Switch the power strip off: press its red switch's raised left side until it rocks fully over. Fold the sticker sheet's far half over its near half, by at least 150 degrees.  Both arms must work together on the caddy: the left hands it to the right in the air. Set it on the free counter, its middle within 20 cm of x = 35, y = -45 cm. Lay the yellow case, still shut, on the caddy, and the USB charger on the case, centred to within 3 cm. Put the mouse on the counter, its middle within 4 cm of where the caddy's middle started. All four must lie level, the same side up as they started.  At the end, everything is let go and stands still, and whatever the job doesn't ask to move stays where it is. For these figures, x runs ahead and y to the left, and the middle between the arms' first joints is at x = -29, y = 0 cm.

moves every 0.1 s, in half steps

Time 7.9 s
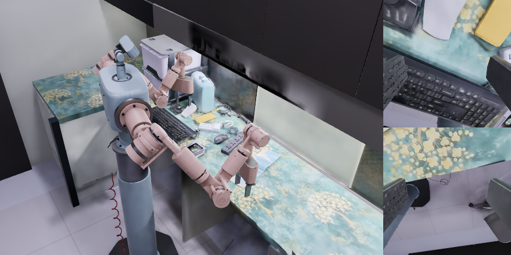C534 R559795555498600498538499408082e526760521 L488793749505600501588496452082e452761711

L512500501502504498500e500500500
L542502507509514493500e500502504
L586500502514530485500e499502506
L625498484516544480500e501500506
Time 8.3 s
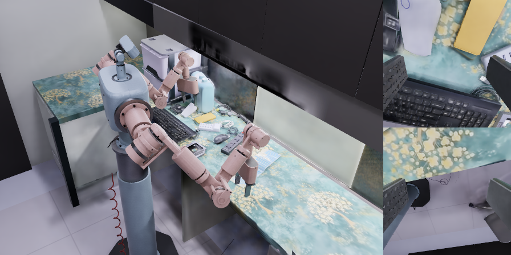C534 R559795555498600498538499408082e526760521 L502792748515599506578492438082e453761711

L652498457517554476500e501500506
L663498426517560474500e501500506
L661502391513564471500e502502504
L642510365507560473500e500502502
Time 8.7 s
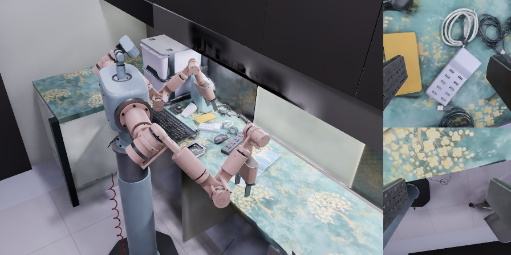C534 R559795555498600498538499408082e526760521 L534790731537593505546487412082e454760712

L617516350502556478500e502502502
L587520349500550482500e502500502
L560522362498542486500e500502502
L534522395497530490500e500502502
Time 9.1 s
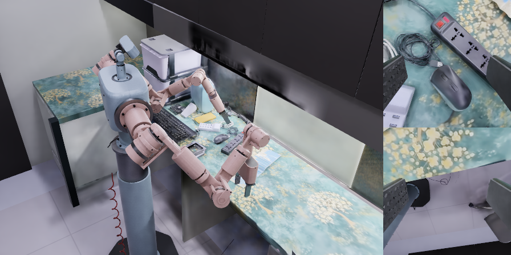C534 R559795555498600498538499408082e526760521 L555792696551585487504482402082e455760711

L515520441498516496500e498504502
L502514482e498502502
L498510504
L497508508
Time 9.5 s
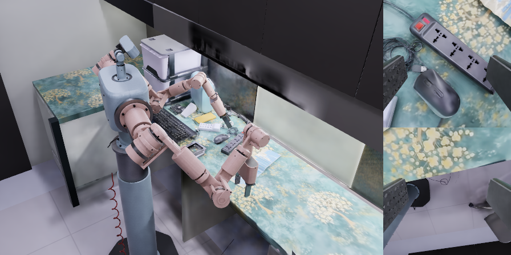C534 R559795555498600498538499408082e526760521 L557793690551584483499481402082e455760711

L495508508
L495508508
L497508508
L497506506
L498504504
hold
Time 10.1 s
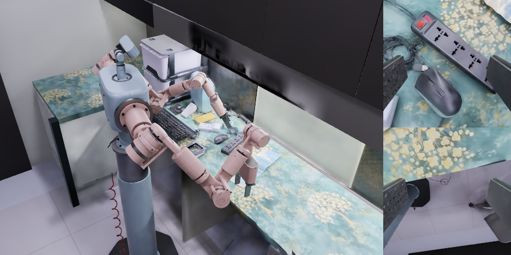C534 R559795555498600498538499408082e526760521 L556794691551585484499482402082e454760712

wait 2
L508502501500498498500e500500502
L528508501501492494500e501496508
L550518502501484490500e504494517
L566526501502482484500e505492525
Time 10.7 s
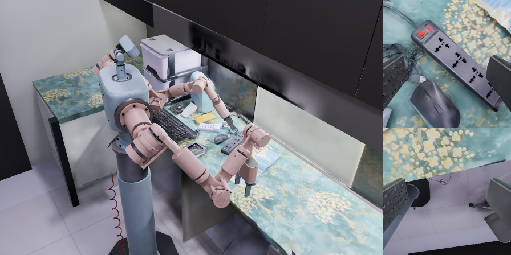C534 R559795555498600498538499408082e526760521 L564797690557582488506481402082e455759714

L572532502500482480500e505490529
L570540504500484480500e505488531
L560540503500488482500e507486527
L548538505498492484500e505488525
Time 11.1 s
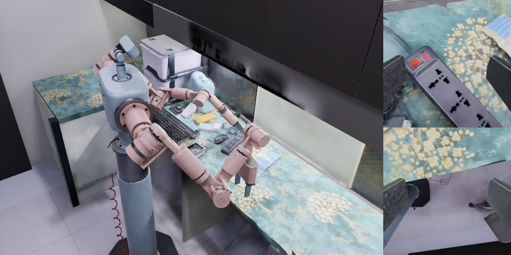C534 R559795555498600498538499408082e526760521 L578804690568573493515477404082e456757719

L532530504497496488500e502492518
L518520504499498494500e501494510
L508508503e502498504
hold
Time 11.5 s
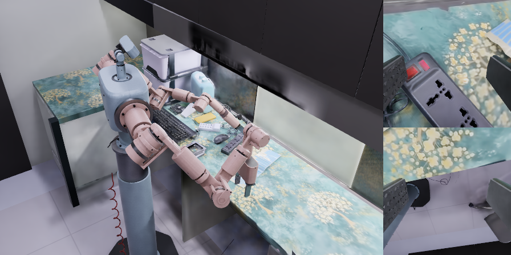C534 R559795555498600498538499408082e526760521 L581808691571570494516475404082e456756722

hold
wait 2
L502502500
L502506500
L502510502
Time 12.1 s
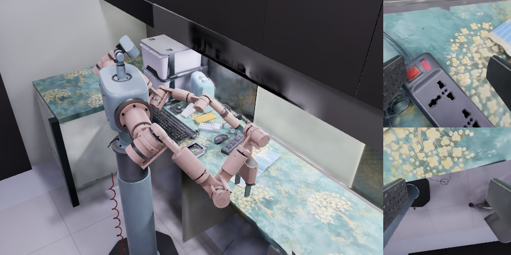C534 R559795555498600498538499408082e526760521 L582809691572570494516476404082e456756722

L500514500
L500516500
L500518500
L500510500
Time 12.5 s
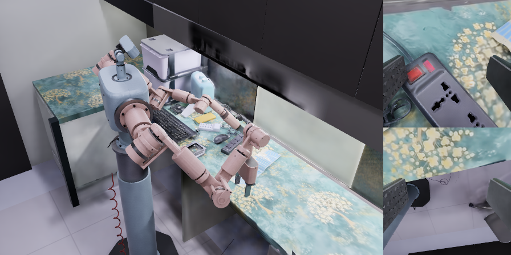C534 R559795555498600498538499408082e526760521 L582810692572569494515476404082e456756721

L500504500
L498474500
L498442500
L480414502
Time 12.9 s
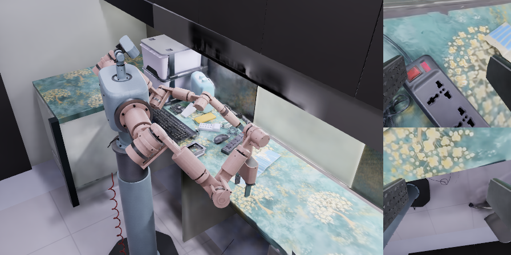C534 R559795555498600498538499408082e526760521 L581803691572570494516475404082e456755722

L462398502
L473440505
L496486502
Le497508494
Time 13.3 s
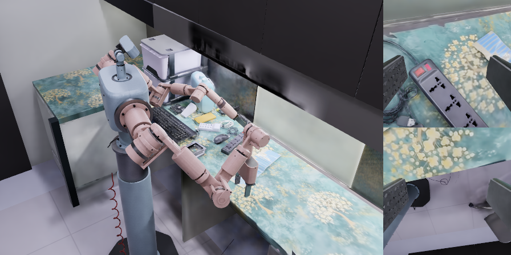C534 R559795555498600498538499408082e526760521 L577792692572569494516476404082e456754726

hold
hold
hold
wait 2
L501506488500504498500e496506496
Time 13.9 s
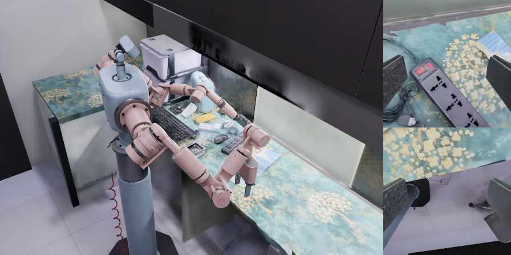C534 R559795555498600498538499408082e526760521 L577793692572569494516475404082e456755725

L503520452502516496500e496512485
L503540404505532494500e497516472
L499552363507544491500e497520459
L493558332508552487500e494524449
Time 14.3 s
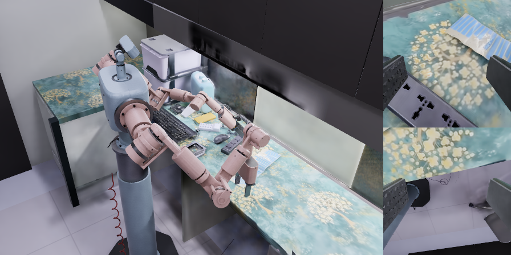C534 R559795555498600498538499408082e526760521 L578801670573565479489481402082e455758719

L483556315506556483500e492524443
L471550312504554478500e490524443
L462540317505552474500e489522440
L460528335505546472500e488518444
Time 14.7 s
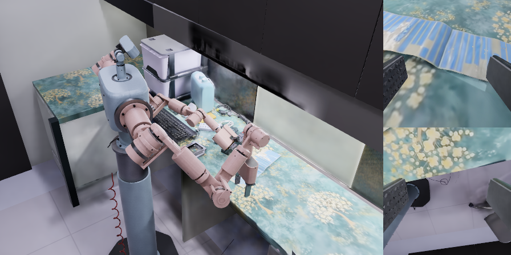C534 R559795555498600498538499408082e526760521 L572810633570554454449493414082e453763708

L461514361501536476500e491514451
L465508395500528482500e492510463
L479504437499516488500e494506477
L493500477e497502492
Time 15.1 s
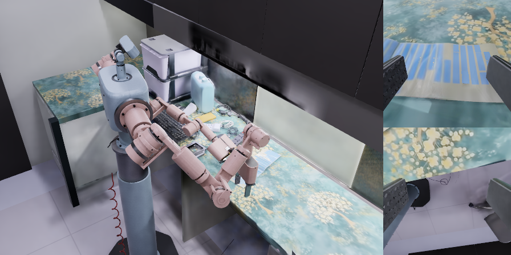C534 R559795555498600498538499408082e526760521 L566812614567546442435500424082e452765702

L498500496
hold
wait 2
R506500505502500500500e500500502
R518500518510502501500e501500508
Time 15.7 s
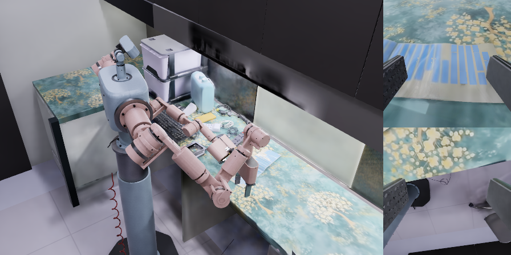C534 R560795555498600499538500408082e526760521 L566812614567546442435501424082e452765701

R538500536520506502500e502500518
R556502553530510501500e503498528
R569502564536512502500e504498535
R583502572544516503500e505494541
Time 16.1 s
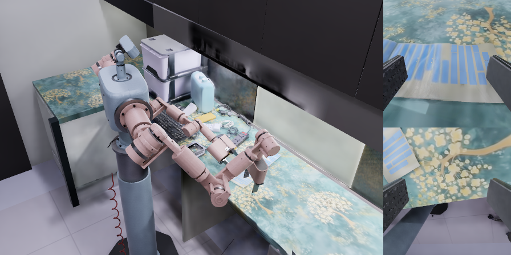C534 R572795567498597522531522408082e526760527 L566812614567546442435501424082e452765701

R588504576548518503500e505492545
R590508577550518504500e505492547
R588512580552520504500e505490549
R583516582554522506500e502488551
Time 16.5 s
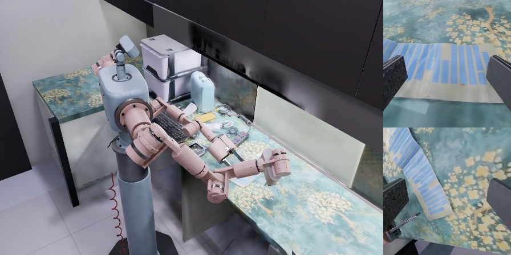C534 R592797583501583556518555419082e527758536 L566812614567546442435501424082e452765701

R573524585551524508500e503488549
R559530585547524507500e501490544
R547530588545522507500e499488544
R534530588541520509500e500486540
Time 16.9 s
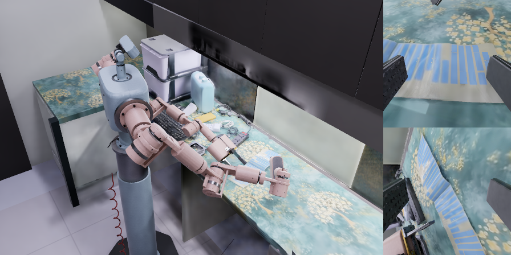C534 R604804600510560580504580440082e527756545 L566812614567546442435501424082e452765701

R525526585535518510500e500488532
R511520580529514509500e499490526
R504514569523510507500e500492522
R500508554517508506500e498494518
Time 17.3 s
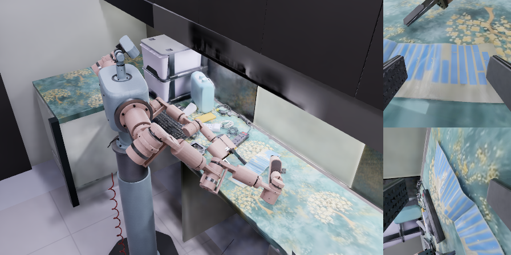C534 R607808615515544589494590457082e527754551 L566812614567546442435501424082e452765701

R500504532509504505500e499496512
R500502514e500498504
hold
hold
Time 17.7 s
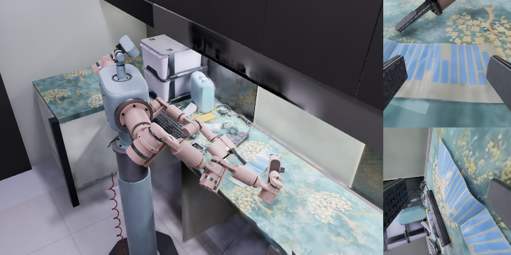C534 R606809618515541590492591460082e528753551 L566812614567546442435501424082e452765701

hold
hold
R498502502 L500506500
R498506504 L500510500
R497506506 L500512500
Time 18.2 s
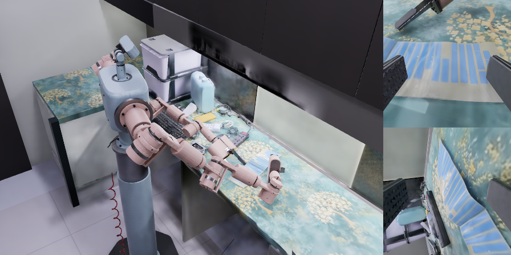C534 R607809618515542590492591459082e527753551 L566813614567546442435500424082e451765701

R499506506 L500512500e490508483
R499506506e497508490 L498510500e488510481
R497504506e497510488 L498508498
R498506502 L500508498
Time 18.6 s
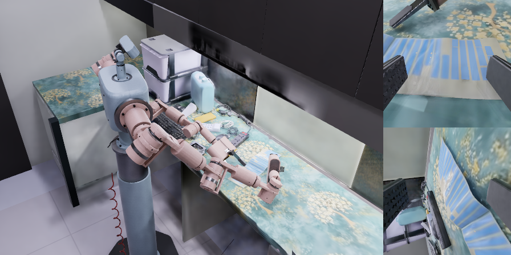C534 R607809620515541590493591460082e527754550 L566815614567546442435501424082e450766699

R498506504 L500508498
R498504502500498500500 L500506500
R498504502 L500506500
R500504502 L500504500e493506487
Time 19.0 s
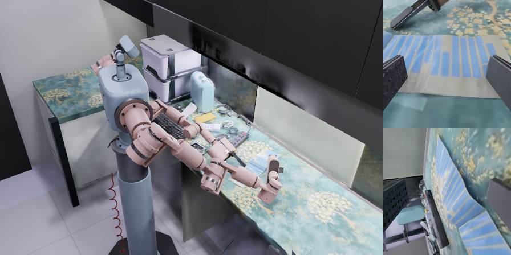C534 R606811621514541590492591460082e527754550 L566816614567546442435501424082e450766698

R500502502 L500504500e491506487
R500502502 L498506498
R500504504 L498506500
R500504504 L498506500500500502500
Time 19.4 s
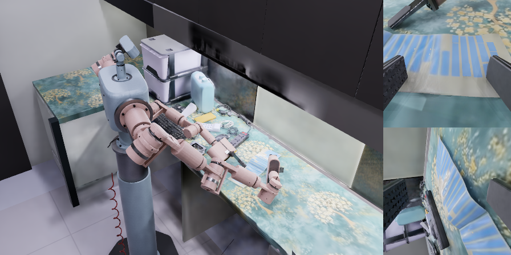C534 R606811621515541590492591460082e528754549 L566817614567546442435500424082e449767696

R498504504 L500504500
R498502502 L502504500
R498502502 L500504500
R500504502 L500506500
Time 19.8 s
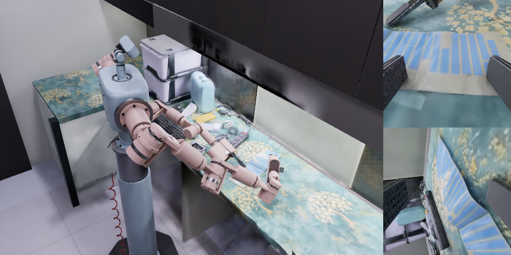C534 R606811621515541590492591460082e528754549 L566818614567546442435500424082e450766696

R500504504 L500506500
Le495504491
Le495504493
hold
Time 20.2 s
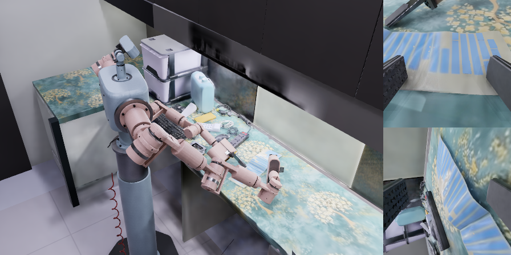C534 R607811621515541590492591460082e528753549 L566818614567546442434501425082e449766695

hold
hold
hold
hold
R498498500500502498500
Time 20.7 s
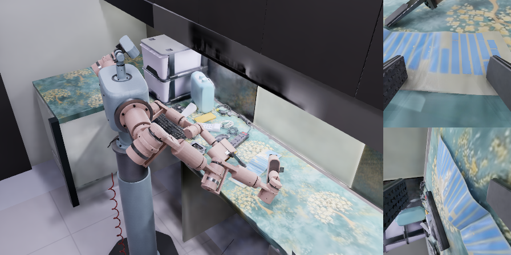C534 R607811621515541590493591460082e528754550 L566818614567546442434501424082e449766695

R498494500500504498500 L500504500
R497498510
R500500516
R504500521
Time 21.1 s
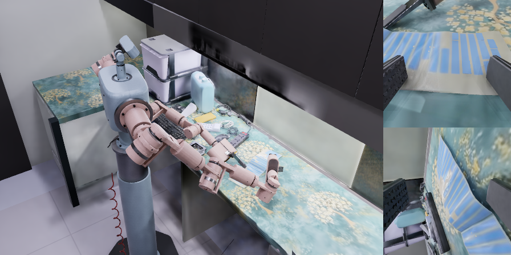C534 R607811623517541590492591460082e526755552 L567818614567546442434501424082e449766695

R504502521
R502500518
R502500516
R502500518
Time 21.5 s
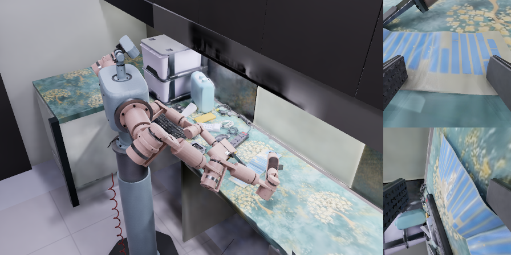C534 R607811627517541590492591460082e527753553 L567818614567546442434501424082e449766695

R504498519
R502500520
R502498518
R502498518
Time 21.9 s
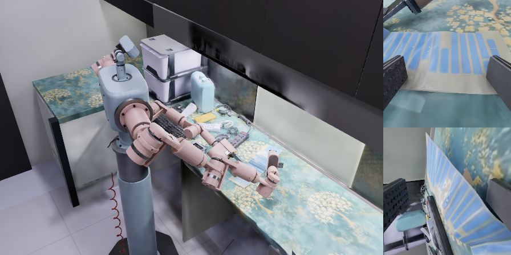C534 R608811631517541590492591460082e529751553 L567818614567546442434501425082e449766695

R502500520
R498494518498492486500
R494486515497484472500
R492484515495482469500
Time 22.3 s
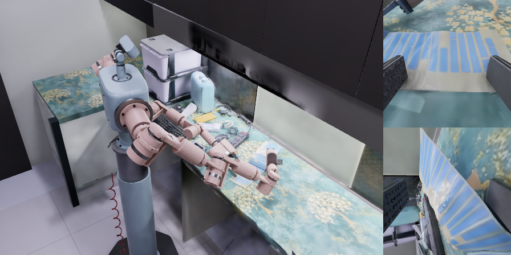C534 R607810634516541590509590458082e529749553 L567818613567546442434501424082e449766695

R492482515495482469500
R490484515496482467500
R492484513496484467500
R489484509495482469500
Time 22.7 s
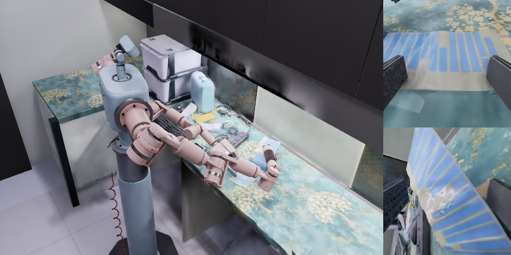C534 R606806637514540590533584457082e529749555 L567818613567546442434501424082e449766695

R483488504495482469500
R482488498493482469500
R478492498493480469500
R478492496493480469500
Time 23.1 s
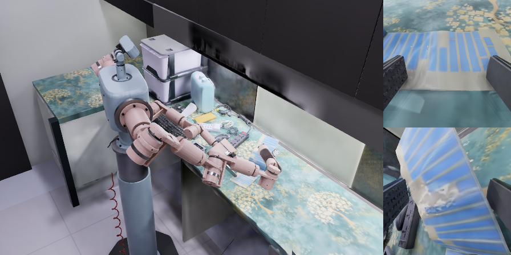C534 R602803636511542590560570461082e526752557 L567818613567546442434501424082e449766695

R479492494495482469500
R479490494496480467500
R479492492493480469500
R479490490493480469500
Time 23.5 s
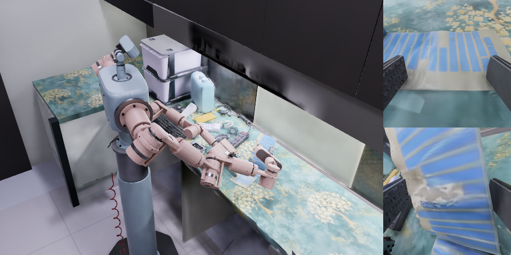C534 R598801634508543590580551469082e523755558 L567818613567546442434501424082e449766695

R477490489493480469500
R477490485493480471500 L500492502
R478490483493480473500 L498484502
R487494490496488483500 L498486500
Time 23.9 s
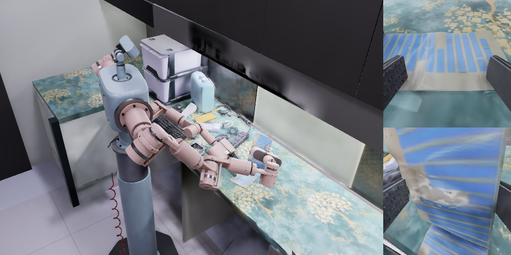C534 R594798632504546589592532479082e521757557 L566817613567546442434499424082e449767695

R493498493497494490500 L496484504
R493498493497492490500 L489480509
R491496493497492488500 L487478511
R493494493497492488500 L485478512
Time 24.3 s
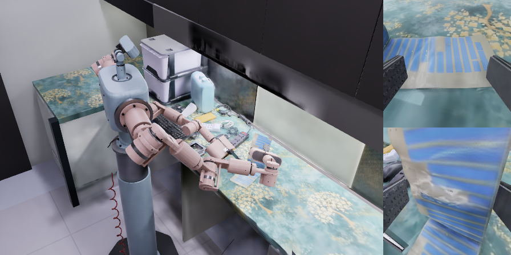C534 R593798630503547588596523484082e520759557 L563813615567546442434499424082e446769698

R491496493497492490500 L485476512
R492498495499494494500 L491484509
R495496493499494492500 L491486509
R493496491497492490500 L487480511
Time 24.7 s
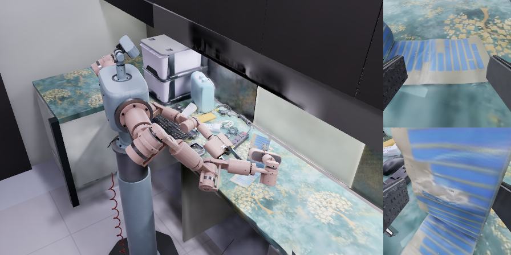C534 R591797629502548588598517489082e520759556 L561809617567546442435499424082e444772700

R491496491497492492500 L485478510
R491494491497492492500 L485478512
R491494491497492490500 L485478512
R491496491497494490500 L487478511
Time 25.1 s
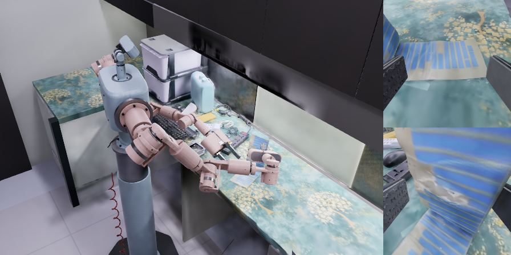C534 R589796627500550587599509494082e519760555 L557805619567546442435499424082e441774703

R491496491497494492500 L487478511
R491496491497492492500 L485478510
R491496489497492490500 L485478510
R491494489497492490500 L485478512
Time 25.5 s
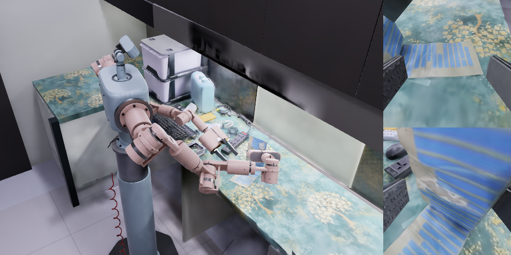C534 R587794625499552585600502500082e519761554 L554800621567546442435499424082e439775706

R491494489497492492500 L485478512
R491494489497492492500 L485478512
R488494485497490490500 L493486505
R482496480495490489500 L500496502
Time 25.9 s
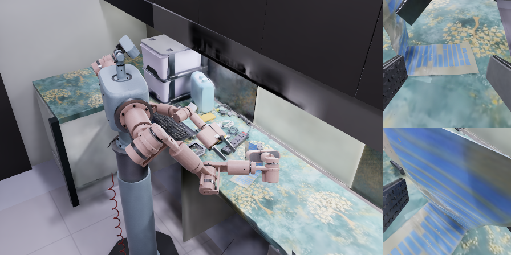C534 R585793622497554584600495507082e519762553 L552797623567546442434499424082e438776708

R480496478493490489500
R482496480495488487500 Le495504489
R486496484497490490500 Le495504489
R486498482497494494500
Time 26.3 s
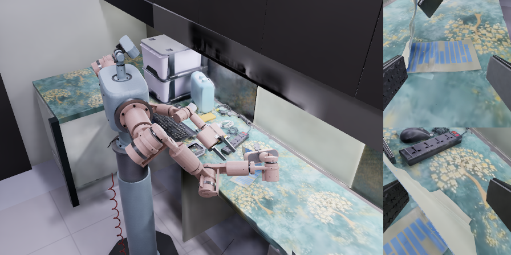C534 R581792619496557582598488514082e518764550 L552799624567547442435500424082e437777707

R482498480495494493500 L500496498
R480500478495492493500
R480500478494492495500
R480498478494494495500
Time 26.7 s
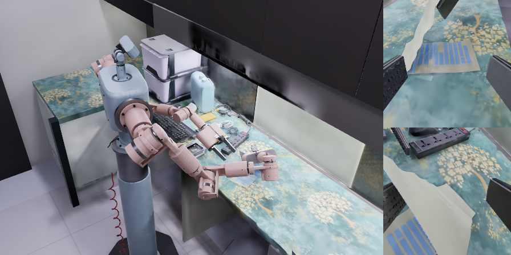C534 R578792614494560580597484520082e517765548 L552798624567547442435500424082e437777707

R480498478497494494500
R480500478497492494500
R486502484496494496500
R488506485496498498500
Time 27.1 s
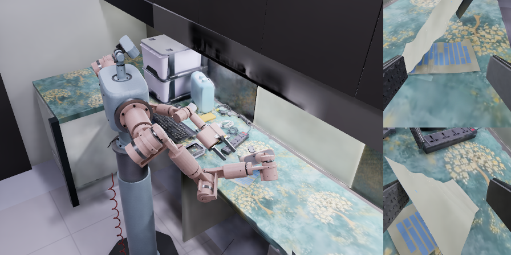C534 R574792610493562578595481524082e516767546 L552798624567547442435500424082e437777707

R484512482496498500500
R482514480496498500500
R482514480496498500500
R482514480496498500500
